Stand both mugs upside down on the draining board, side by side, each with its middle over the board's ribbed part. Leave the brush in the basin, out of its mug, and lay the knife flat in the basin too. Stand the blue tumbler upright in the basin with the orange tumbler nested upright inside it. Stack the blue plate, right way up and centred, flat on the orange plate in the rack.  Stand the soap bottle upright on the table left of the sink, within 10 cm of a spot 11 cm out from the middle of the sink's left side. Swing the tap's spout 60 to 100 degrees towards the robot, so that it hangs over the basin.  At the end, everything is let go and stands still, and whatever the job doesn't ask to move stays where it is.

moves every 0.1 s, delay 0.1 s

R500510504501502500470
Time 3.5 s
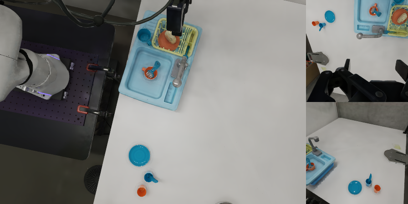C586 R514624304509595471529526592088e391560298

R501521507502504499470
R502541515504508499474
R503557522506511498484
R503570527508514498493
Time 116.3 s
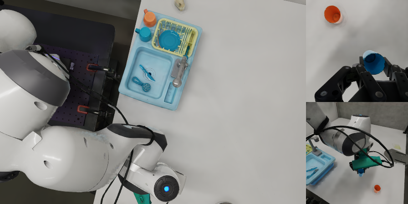C586 R499733202490599494457501590041e440584252

R485455592500486502490
R485458590500487501490
R485459589499487501490
R485460588499487501490
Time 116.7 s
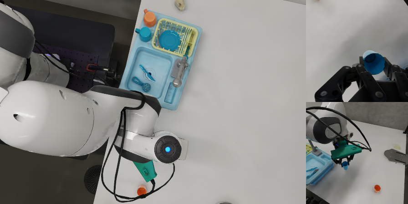C586 R499723228491599494442500582041e433573265

R485461586499487501490
R484462585499488502490
R484462584499488502490
R485464584499488502490
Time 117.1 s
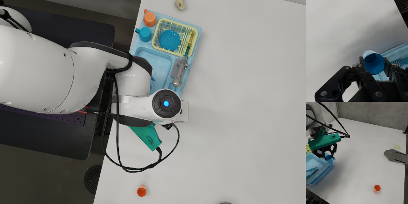C586 R500715254493599492430500571041e425566277

R485465584499488502490
R487468584499487502490
R488471584499487502490
R489484583499486502490
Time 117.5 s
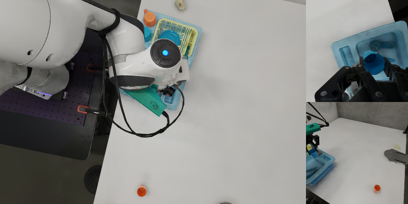C586 R500707280494599490419501558041e418563287

R490496582499485502490
R489523566499487502490
R490546550499488502490
R494570527499491502490
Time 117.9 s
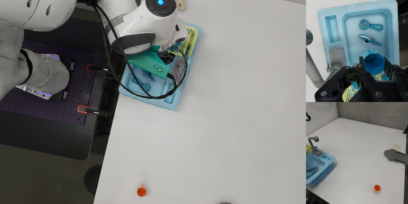C586 R499707304496599488409502542041e418563292

R496586513500493503490
R498586505501495503490
R502580502501497503490
R506561502
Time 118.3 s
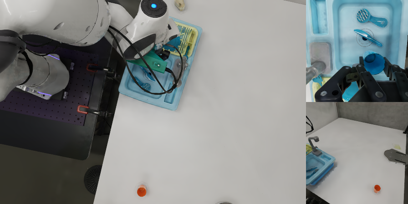C586 R496728308496599487405501532041e435570289

R508544503
R509528503
R508519502
R507510500
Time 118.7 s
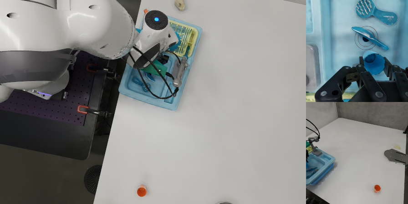C586 R496743309494599488405498531041e449580288

R506505499e505505501
R505501499
R505499499
R504499498
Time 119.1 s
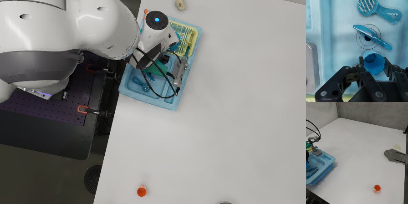C586 R497745309495599487405499531041e451582288

R503499498
R502499498
hold
hold
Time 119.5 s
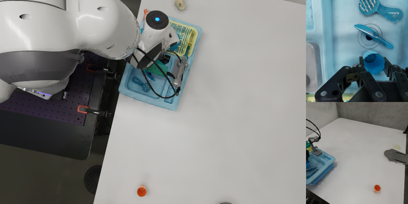C586 R498744309496599487405500532041e451582288

R499500498
R499500498
hold
hold
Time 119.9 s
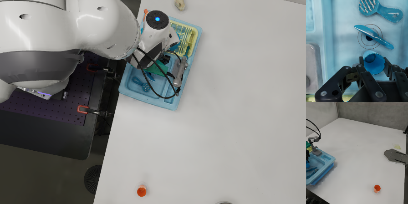C586 R498744309495599487405500533041e451582288

hold
hold
hold
R500500501500499500518
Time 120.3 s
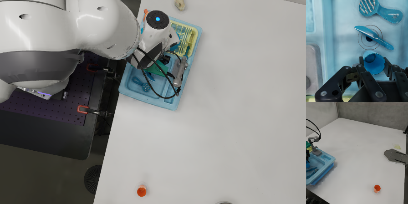C586 R498744309495599486405500533041e451582288

R500500501500499500518
R496491500500499500518
R493482499500500500511
R491463498
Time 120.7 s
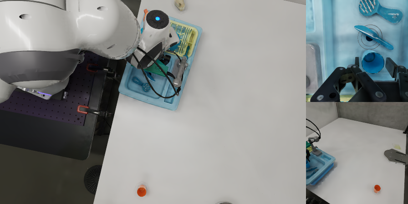C586 R497744309495599486405500532058e450581288

R488446496500502500500
R486426494
R485414492499502500500
R485407480498503500500
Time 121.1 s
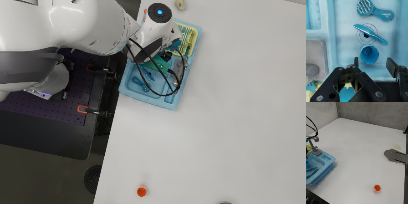C586 R498732311494599488406498535059e442574287

R486406468497504500500
R488418445497506500500
R490431427498507500500
R489455415499508500500
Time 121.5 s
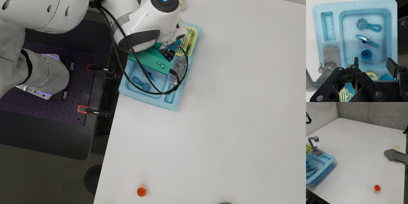C586 R498707302492599485408498540059e420563291

R489474410500508500500
R487493411501508501500
R487505414501507501500
R488513416500506501508
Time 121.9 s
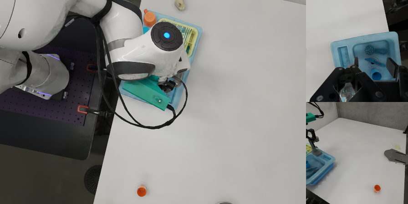C586 R496698274489598484413499549059e410561290

R490518417500505501508
R495522418500505500505
R500524418501505499500
R503525416501505499500
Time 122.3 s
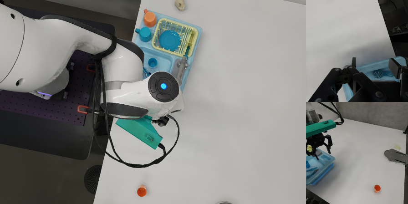C586 R491702247485597483417497556067e413562283

R504526415500505498500
R505527414500505498500
R505527414500505499500
R505529414500505499500
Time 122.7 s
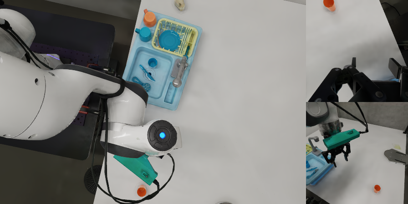C586 R488708222483597483422497563067e421566272

R506531413499505499500
R506536413499505499500
R505540414498504499500
R505547416498504499500
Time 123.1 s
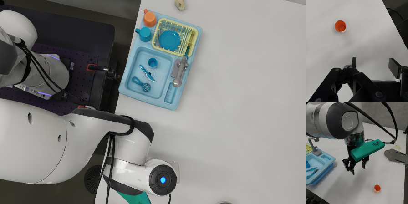C586 R486716193480596483429497570067e429575257

R506553419498504499500
R507561433498504499500
R508568446498503499500
R510561466
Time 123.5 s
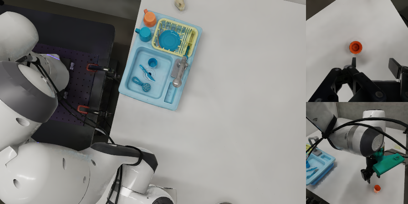C586 R485729175478596483433497574067e436586246

R511552480
R511532488498500498500
R509515491497500497500
R508503492497500497500e501505497
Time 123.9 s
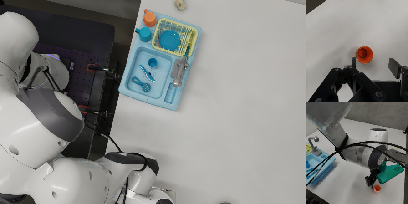C586 R486744171477596484434496575067e442597239

R506498493497499498500e499500499
R505498494498499498500
R504499497
R503500498
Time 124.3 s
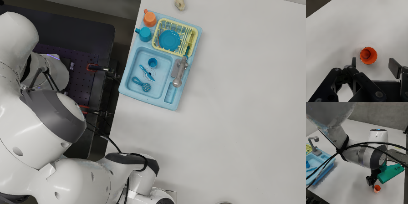C586 R487744169477596482434498575067e442599238

R502500499
hold
hold
R500501502
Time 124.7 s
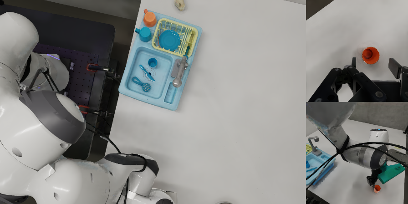C586 R487744168479596482434500575067e442599238

R500501502
R499501502
R499501502
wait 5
R497511497
R495522494
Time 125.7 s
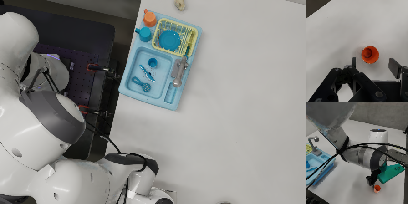C586 R487744169479596482434499575067e442599238

R493530493
R492533491
R496524490
R500514489
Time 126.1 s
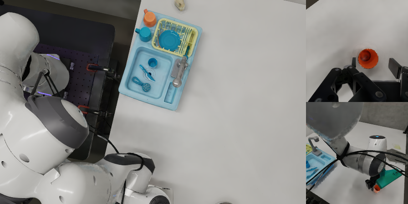C586 R485752169479596483434499575067e442602236

R503505489
R504500489
R503499491498500501460
R501500495499500501460
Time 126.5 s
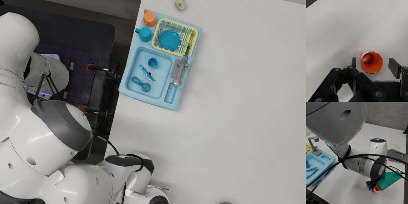C586 R485754167480596482434500575065e443605234

R499501499500500501460
R499501502500500501460
R499493506500500501460
R498485511500500501460
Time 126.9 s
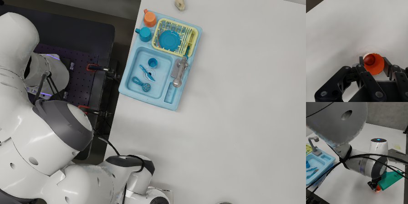C586 R486754166480596481434500575041e443605234

R497468512501500500460
R494451513502499500460
R494435526503499499490
R496425540504498499490
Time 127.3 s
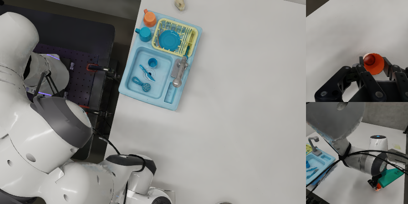C586 R487749166480596480433502574041e443602237

R498430565506496498490
R499437583507495498490
R495453598508495497490
R492466605508495497490
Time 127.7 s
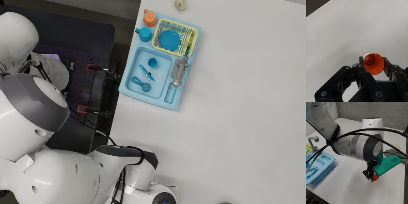C586 R492730182484597482430502571041e437587246

R490475607507496497490
R490480605506497496490
R492483603505497495490
R493484600505497495490
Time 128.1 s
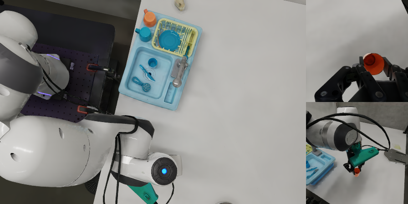C586 R493727207486598486427499568041e433577256

R493483598505497495490
R494483596504497495490
R494482595504497494490
R494483594503497494490
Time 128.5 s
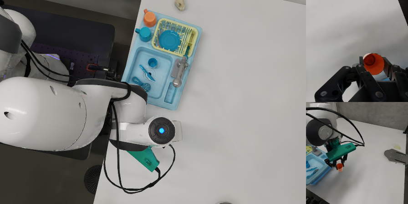C586 R494725236489599490423498564041e431572265

R494483592503497494490
R494483590503497495490
R494484589503497495490
R495485587503497495490
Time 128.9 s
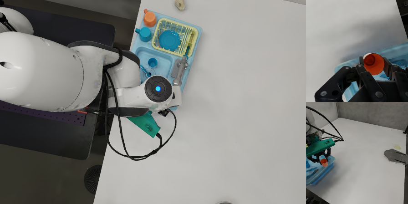C586 R496723264494600493421499561041e429568275

R495487586503497495490
R495489585502497494490
R496491576502498495490
R496494568502498495490
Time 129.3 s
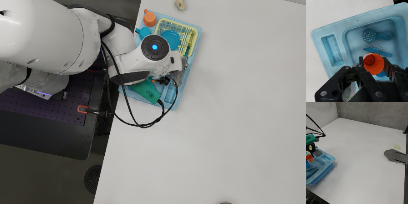C586 R498722292498600496418501557041e428567283

R496500546502499496490
R496507528501499497490
R495516512
R496524503
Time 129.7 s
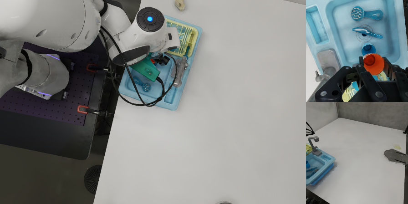C586 R497722308501600497417503555041e430567287

R497520499
R499513499
R501505501
R503499501
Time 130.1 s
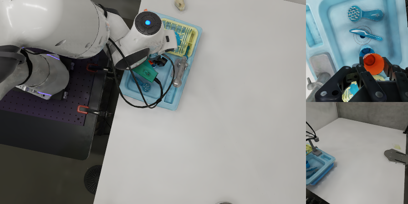C586 R496728308501600497417502556041e434569286

R502497501
R501497500
R500498499
R499498499
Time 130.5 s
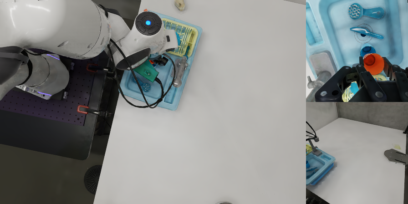C586 R497728308502600498417503555041e435570286

R498498499
R498498499
R498498499
R498498499
R498498499
R498502497
R497505496
R497508496
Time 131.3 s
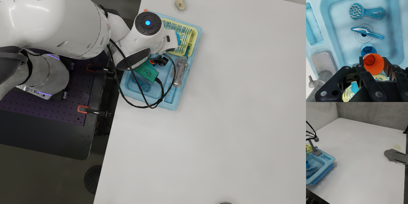C586 R497727308502600497417503555041e435570286

R498510498
R498512500
R499513502
R498514501500500501490
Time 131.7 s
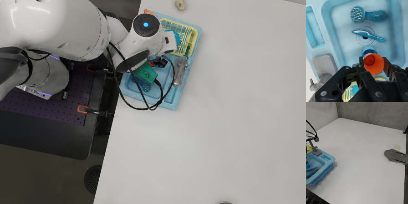C586 R497728306503600496417504555041e435570286

R497514500500500502490
R499515502495500506490
R502516504490500511490
R505519505486500514490
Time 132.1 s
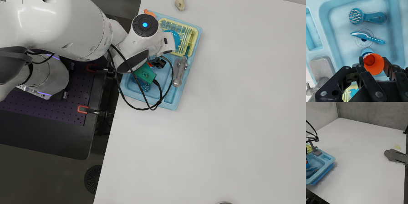C586 R495730306501600494417504555041e437571287

R509521507484500515490
R509524507487501513490
R508526505491501511490
R506523501495501508490
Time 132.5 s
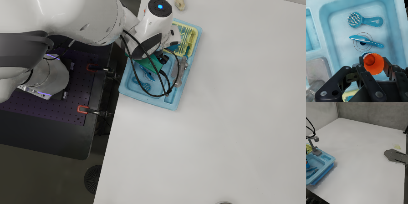C586 R496733308490598480416503554041e442574291

R504518498497501506490
R503513497498501504490
R502509498498501504490
R501507499498500503490
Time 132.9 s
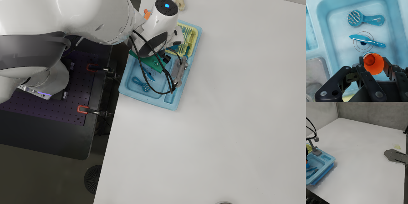C586 R497736308487597478416501555041e446577292

R501507499498500503490
R501507500499500503490
R500506501
R500504501
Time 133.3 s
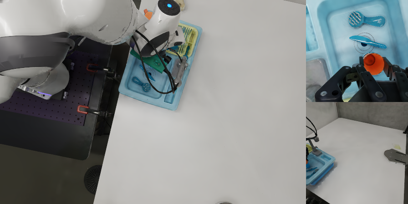C586 R497738307485596477417500555041e447578292

R500501501
R500499501
R499498501
R499498501
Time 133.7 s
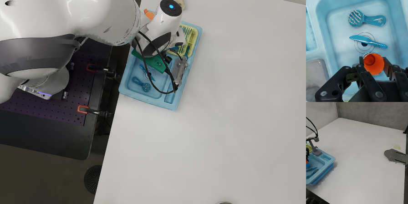C586 R497739307484596476417500555041e449580292

R498498501
R499498500
R499498500
R499498499
R499498499
R499498499
R499498499500500500516
R499498499500500500516
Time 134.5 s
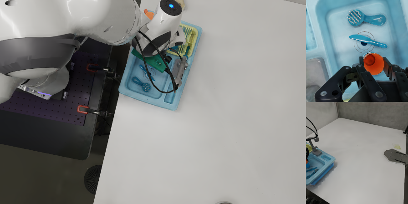C586 R497739308484596476416500555041e449579292

R496489499500500500516
R492481498500500500509
R490464498502499499500
R488451497503498499500
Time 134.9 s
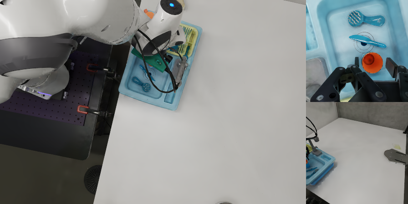C586 R497737308484596477416499555057e446578291

R494437495505495497500
R501428493506493496500
R519426490508491495500
R533427488509490494500
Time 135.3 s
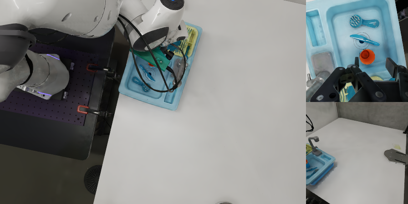C586 R498720308486597482414497551057e434569290

R548432487510489493487
R558437487511488493487
R560445490511488494491
R559452493510489495500
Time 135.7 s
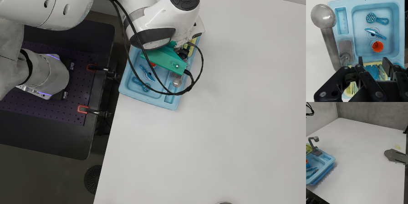C586 R511699304495599491409499541044e421564291

R546469497508491496500
R534484500506494497500
R521496503504496499500
R513504504503498500500
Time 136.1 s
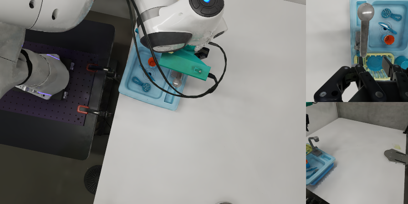C586 R524687302500600497406501533044e420563290

R510506504
R509506503
R509505503
R509504502
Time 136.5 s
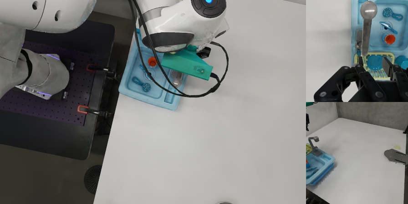C586 R524688302500600498405501531044e421564289

R508503502
R506503501
R503502500
hold
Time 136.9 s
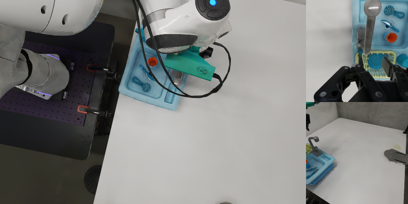C586 R526688303500600500405500532044e423564289

hold
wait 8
R500508500
R500517500
R501528500
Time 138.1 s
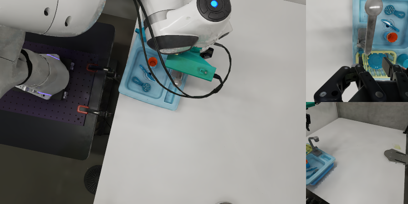C586 R527689303500600500405500532044e424565288

R501537500
R501540499
R501540498
R501535497
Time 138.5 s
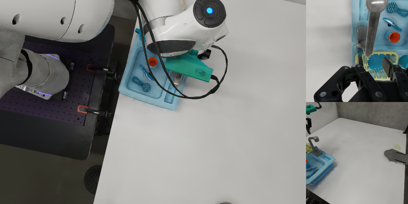C586 R526696304500600501405499531044e428566287

R501531496
R501522496
R501515496
R501509497
